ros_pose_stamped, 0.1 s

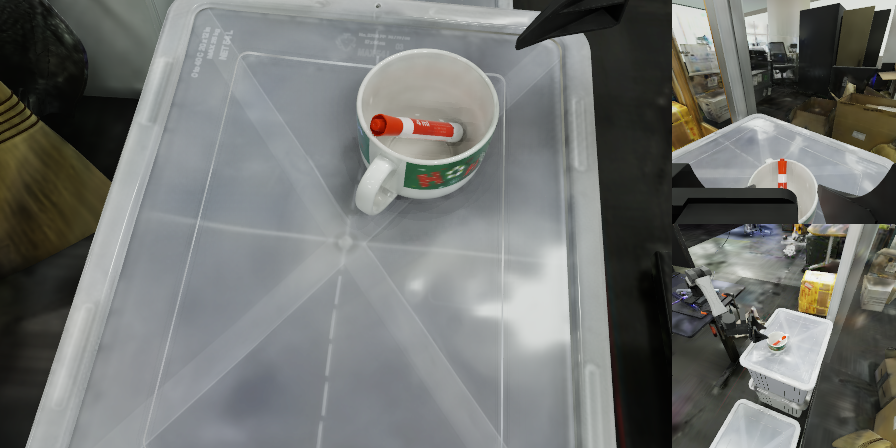R 576 -163 158, 83 55 -11, 55 -83 -2, 68. Camera 679 218 529, 3 -45 -89, -100 -6 0
pose: {position: {x: 0.5758, y: -0.1630, z: 0.1580}, orientation: {x: -0.715, y: -0.207, z: -0.637, w: 0.200}}
gripper: {position: 0.0681}

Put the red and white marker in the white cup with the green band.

pose: {position: {x: 0.5717, y: -0.1601, z: 0.1547}, orientation: {x: -0.717, y: -0.209, z: -0.633, w: 0.202}}
gripper: {position: 0.0740}
